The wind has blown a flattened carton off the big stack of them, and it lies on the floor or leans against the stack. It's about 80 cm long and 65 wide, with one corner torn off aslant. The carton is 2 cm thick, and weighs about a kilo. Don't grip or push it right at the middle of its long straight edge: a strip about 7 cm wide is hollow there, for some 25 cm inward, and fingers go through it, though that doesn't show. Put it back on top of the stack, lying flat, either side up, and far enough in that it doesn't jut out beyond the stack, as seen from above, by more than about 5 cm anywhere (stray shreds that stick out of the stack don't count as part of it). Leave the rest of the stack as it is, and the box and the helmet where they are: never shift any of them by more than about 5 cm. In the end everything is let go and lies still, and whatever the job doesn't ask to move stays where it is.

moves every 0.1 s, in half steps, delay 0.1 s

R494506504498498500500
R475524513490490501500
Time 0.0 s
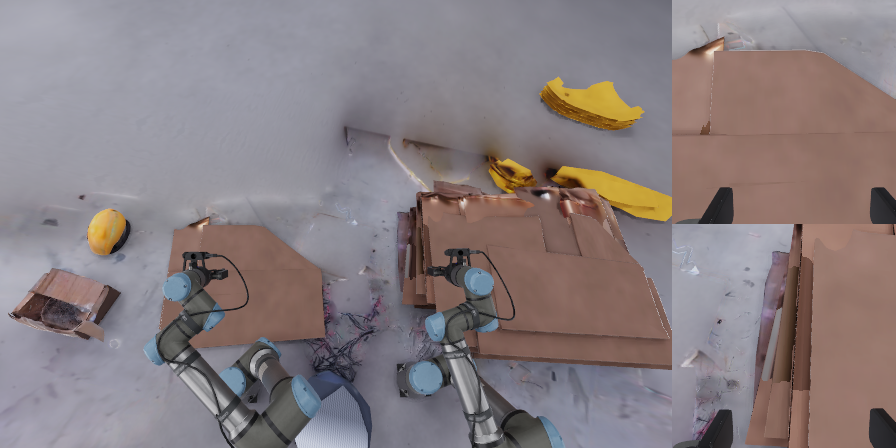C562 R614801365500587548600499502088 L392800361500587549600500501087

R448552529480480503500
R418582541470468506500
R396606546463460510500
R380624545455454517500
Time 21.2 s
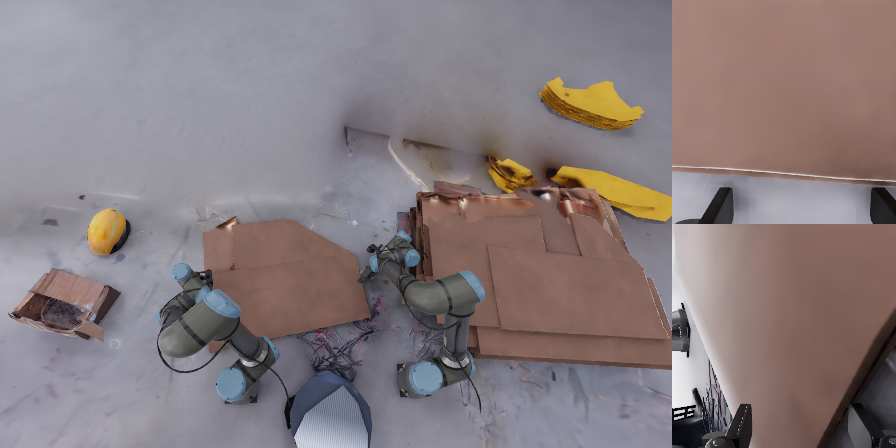C562 R543895379435555447542584534066 L347906370498600500527501404087

L506494498490498497500
L504492500490500497500
L504490500488500495500
R496498500 L504490498486500495500
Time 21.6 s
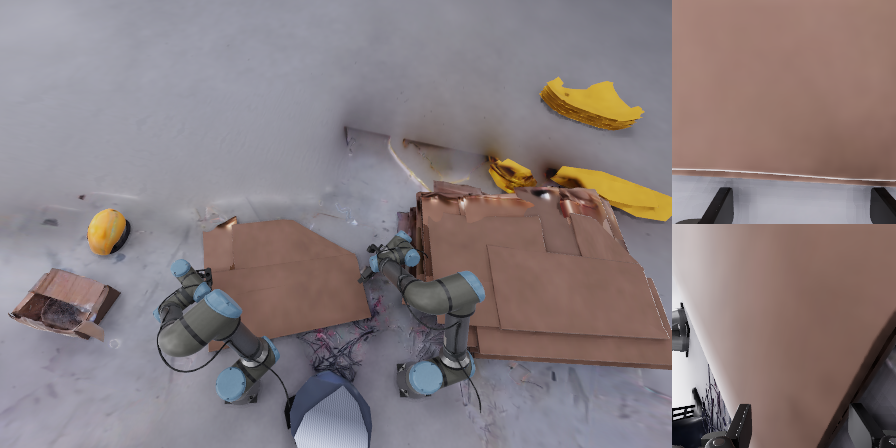C562 R544895379435555447543584534066 L348905369500600495528495404087

R496498500 L504490498484500495500
L504490498484500495500
L504490498486500495500
L504488496488500495500
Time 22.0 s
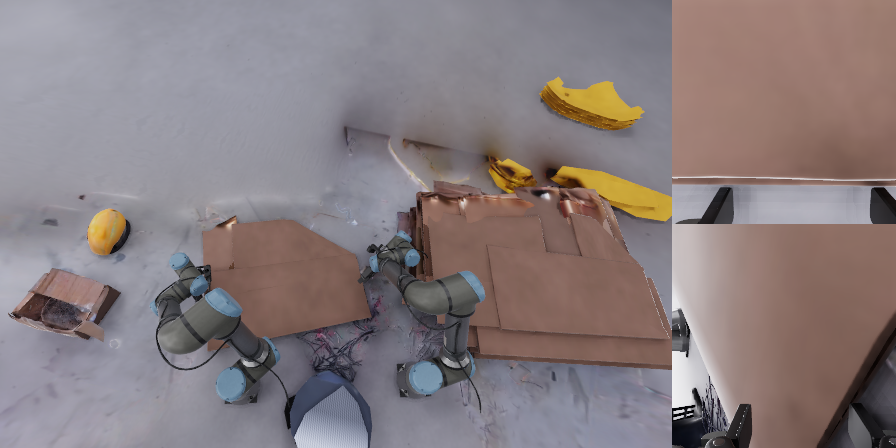C562 R544895379435555447543584534066 L348903369503599485527485405087

L504494498492500496500
L504498500
hold
hold
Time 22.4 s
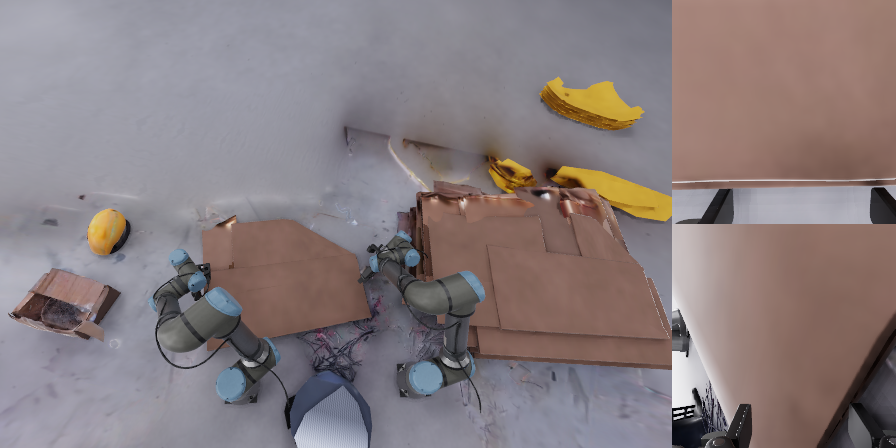C562 R544895379435555447543584534066 L348901369504598481527480406087

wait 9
L506502502501504490500
L510500501503506482500
L512500503507508474500
L512500503507508474500
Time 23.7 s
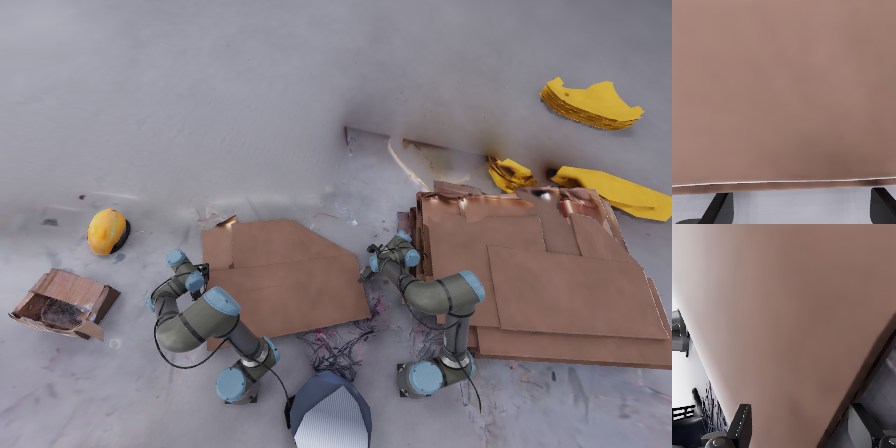C562 R544895379435555447543584534066 L349901369510598482523480405087

L510500503507506474500
L508500502505504474500
L508498502504502472500
L506498500504502472500
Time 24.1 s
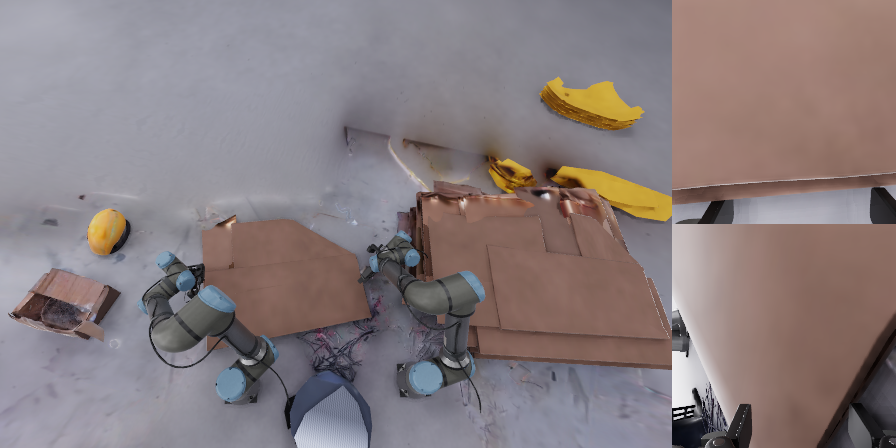C562 R544895379435555447543584534066 L350901369526595485517480403087

L506496500500504472500
L504494498497504474500
L502492500491506476500
L500492500489508479500
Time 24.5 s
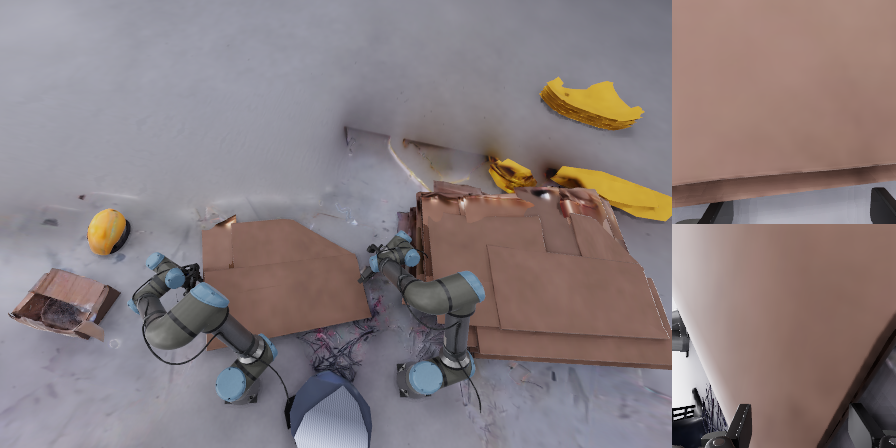C562 R544895379435555447543584534066 L351900369541589484511477403087

L500492500489510479500
L500490498489510479500
L500490496487510479500
L500490496485508479500
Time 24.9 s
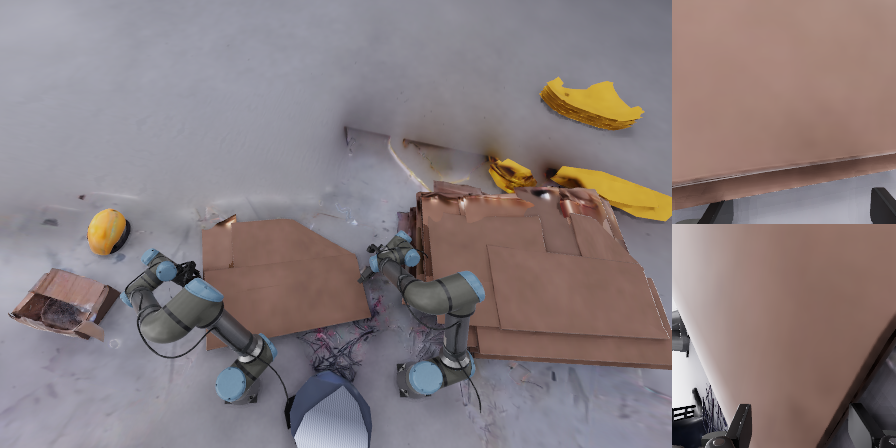C562 R543895379435555447542584534066 L351898369552582475502469405087

L504488496483502479500
L508486498483494481500
L506490500489494489500
L504496500496496494500
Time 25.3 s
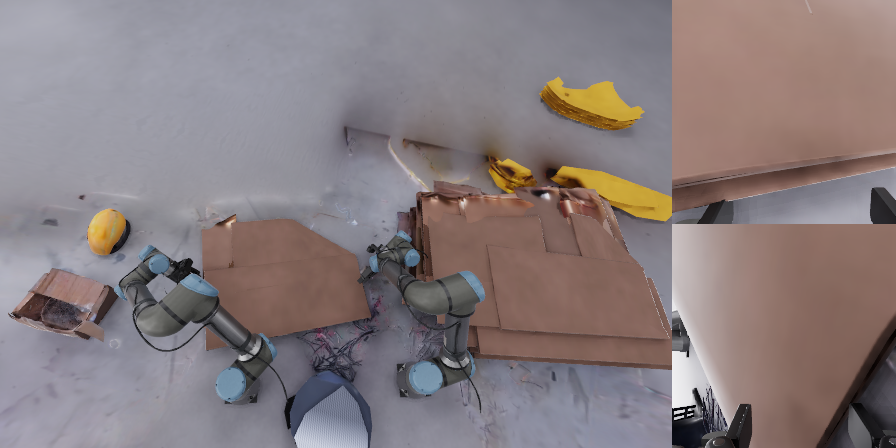C562 R543895379435555447542584534066 L351896369561572467497460408087

hold
hold
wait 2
L506494500490492495500
L512486501479482491500
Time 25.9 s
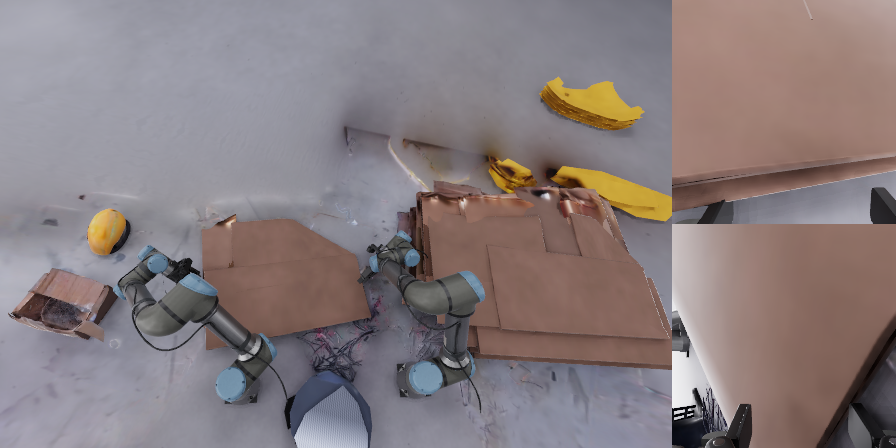C562 R543895379435555447542584534066 L352895369563570467498459409087

L516484503475474491500
L516486503476472493500
L514490503480470497500
L514492505482468497500
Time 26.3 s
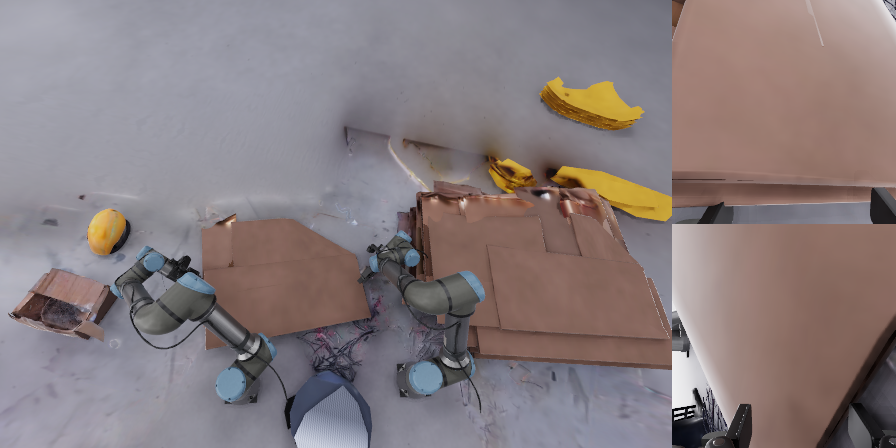C562 R543895379435555447542584534066 L354893369571563468510446417087

L514494505486468501500
L514492507486466501500
L515492509486466501500
L513492509484466499500
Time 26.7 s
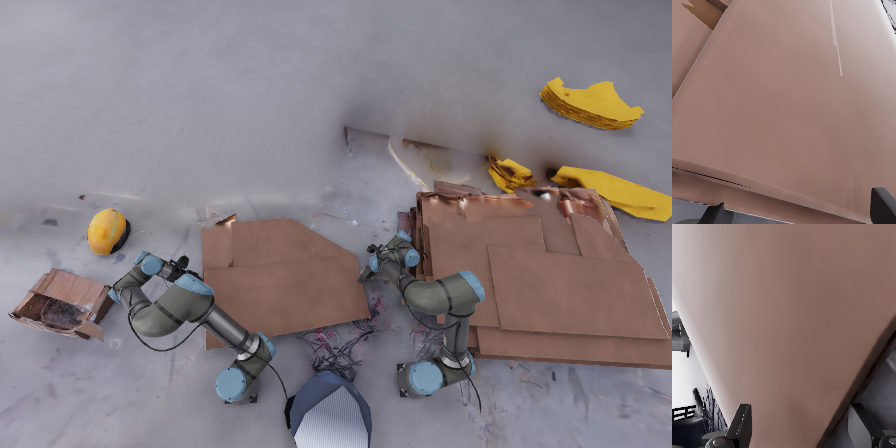C562 R543895379435555447542584534066 L357892370577560477526438426088

L513492511484468501500
L513492511484466501500
L511492511486466501500
L511494511488464499500
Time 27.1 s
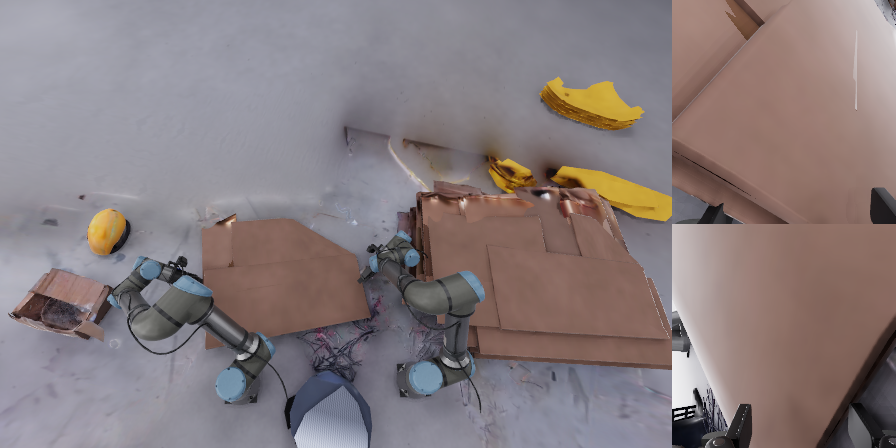C562 R543895379435554447542584534066 L359891373581558488541431441088

L509494514488466499500
L509494514488466497500
L505496510492480498500
L502496508492480496494
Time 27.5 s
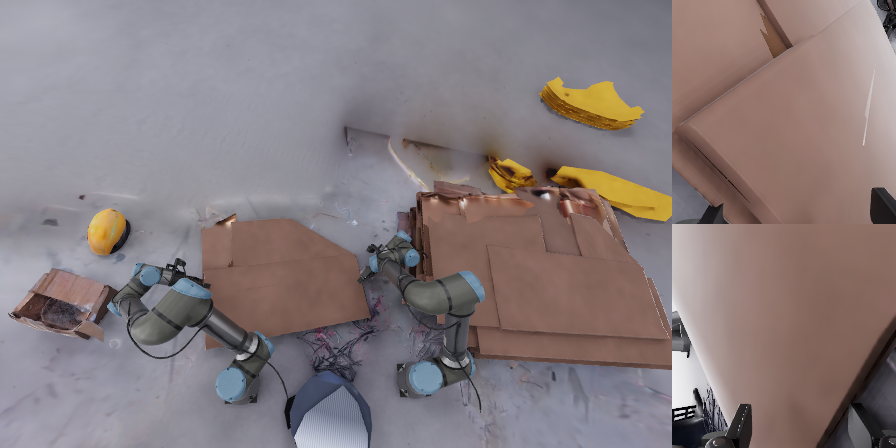C562 R543895379435554447542584534066 L361890375583556501551426456088

L499496512490480497494
L499496510490478497494
L497498510490482497490
L494498508488484497491
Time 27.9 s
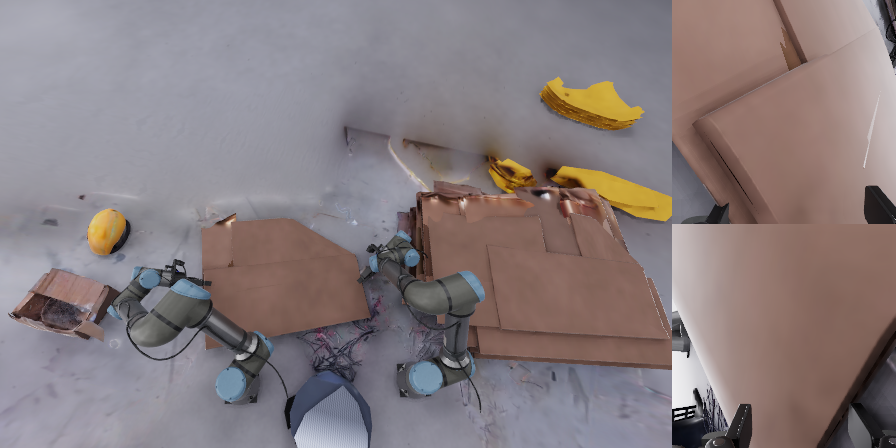C562 R543895379435554447542584534066 L361890377583555508554422467082

L493498510486484497491
L496500506490488497500
L494500506490488497491
L494502504490488497491
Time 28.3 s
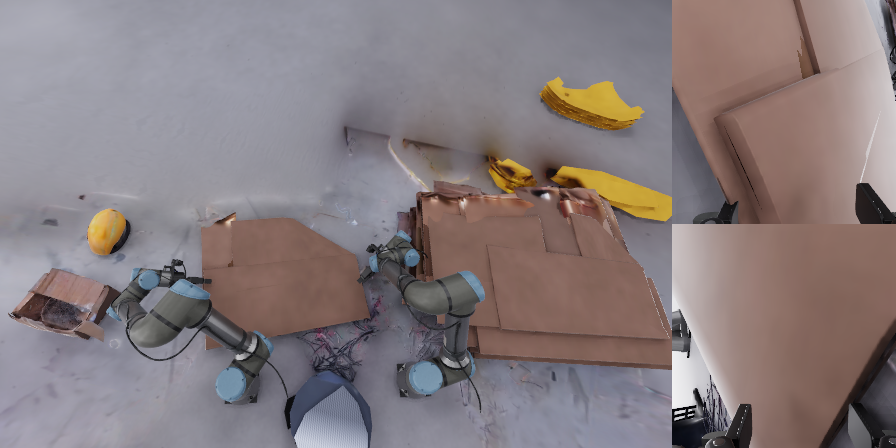C562 R543895379435554447542584534066 L361889378584554512555419478072

L494502506488488497491
L496502504490490497500
L496502504492490496500
L494500504492490496491
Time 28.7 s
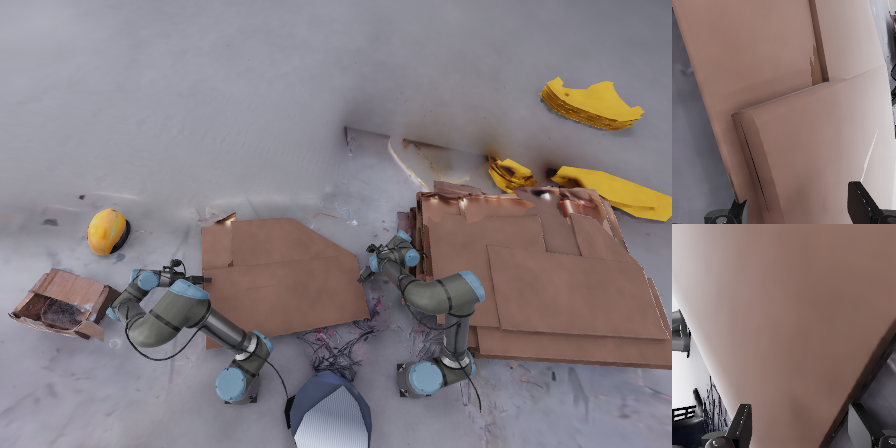C562 R543895379435554447542584534066 L360890379584553514554417488064

L494502504490490497491
L494502504490492497491
L496502504490492495500
L494500504490490495500
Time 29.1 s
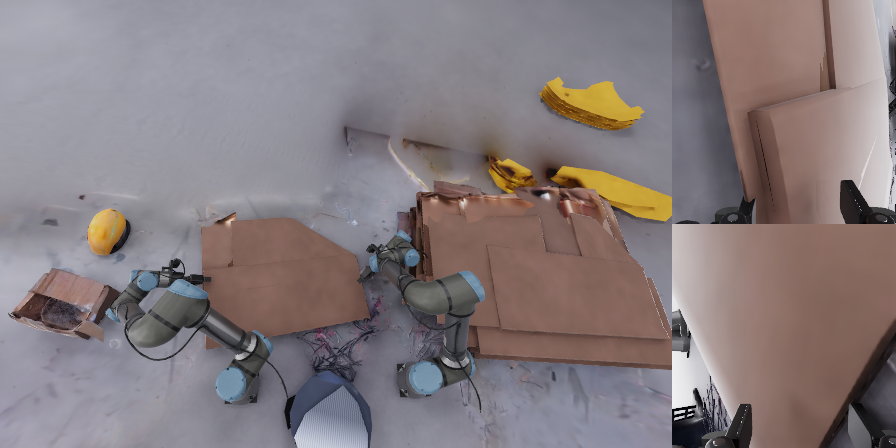C562 R543895379435554447542584534066 L360890380584552515553415496055

L496502502492492496500
L494502502492494498493
L496502502490494499493
L494502502488492497493
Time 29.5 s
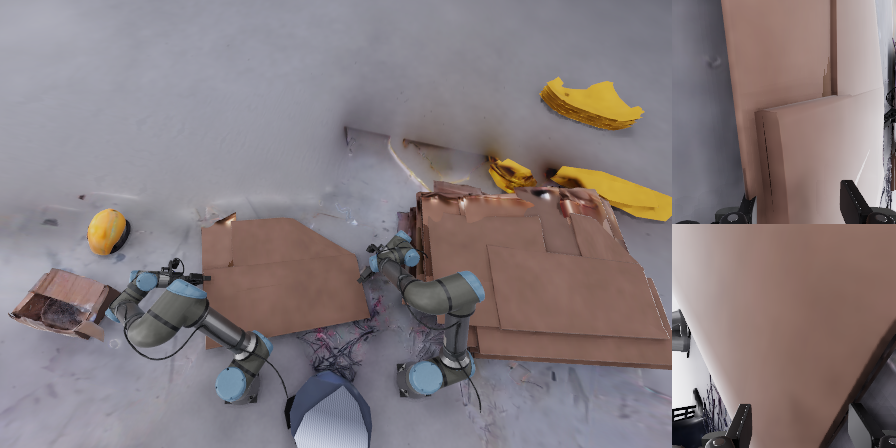C562 R543895379435554447542584534066 L359890381585551517551414504051

L496502502490494497500
L496502502494496498460
L498500500498498500460
L500500500500500500460
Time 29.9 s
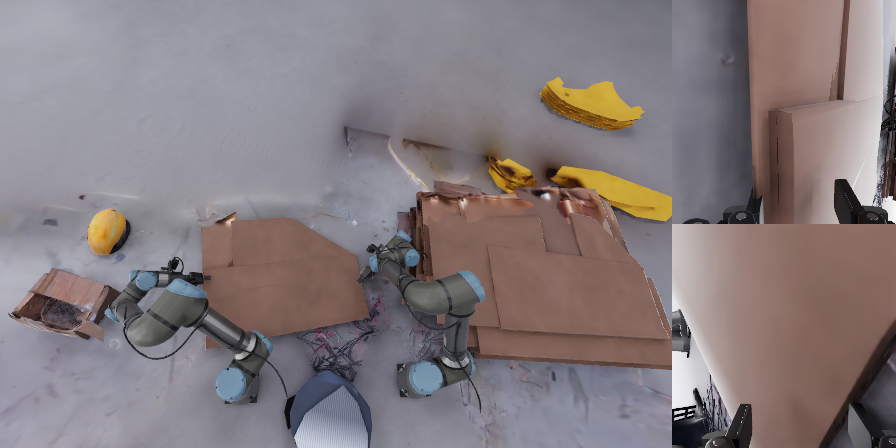C562 R543895379435554447542584534066 L358891381585550517549414510040

L500498498500500500468
L500500500500500500468
L500500498500500500468
hold
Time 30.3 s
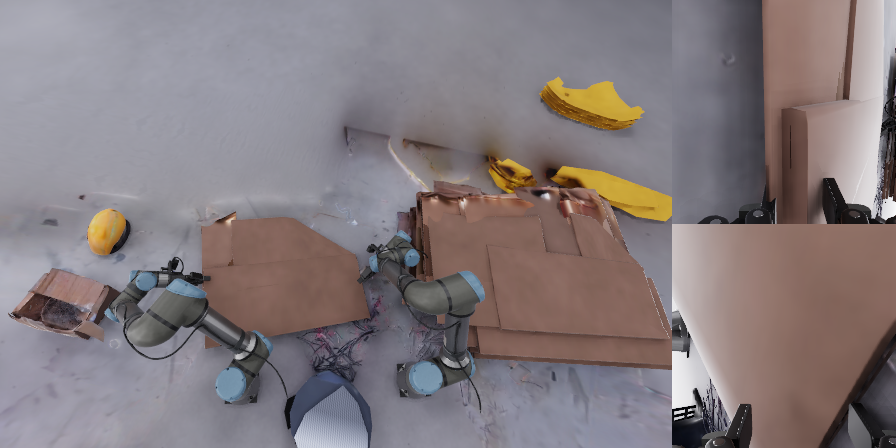C562 R543895379435555447542584534066 L358891381585550517549414510032

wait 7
L498490506496502500490
L497478510494502502490
L497472514490502503490
L497472512490502503490
L497470514488502503490
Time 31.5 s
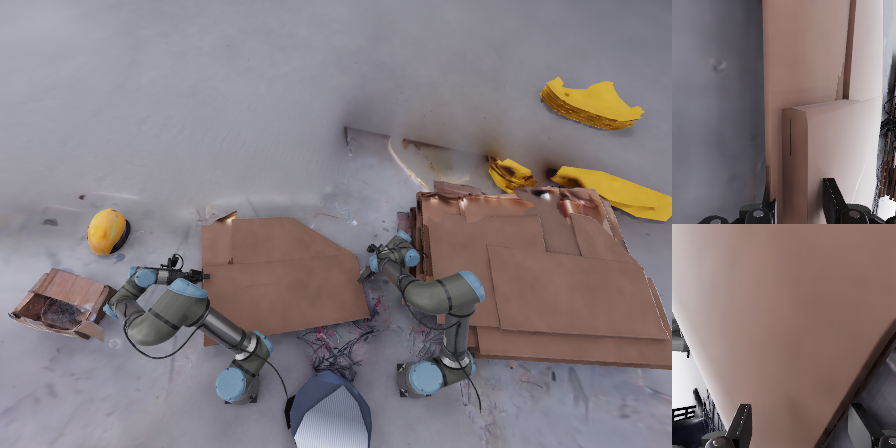C562 R543895379435554447542584534066 L358887383585551514550414514032

L497470514488502503490
L497474510488500503490
L499474510490500503490
L499472510490500505490
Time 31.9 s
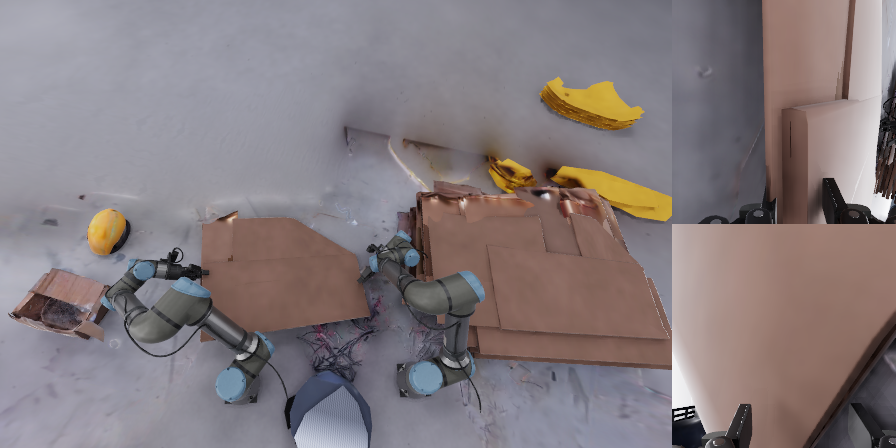C562 R543895379435554447542584534066 L358882385584553509551416521032

L499468514490502505490
L499470512490502505490
L499472512490500503490
L499472510490500503490
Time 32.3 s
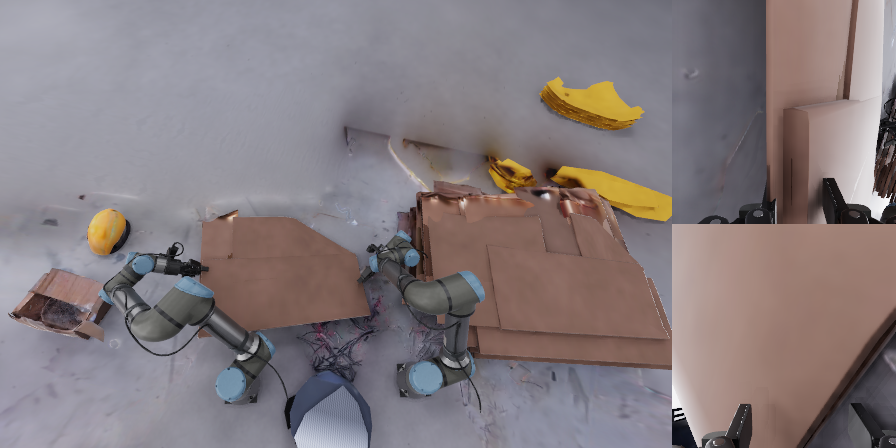C562 R543895379435554447542584534066 L359877388583555506552418525032

L499468512490500505490
L499472510492502504490
L498484506
L498494502
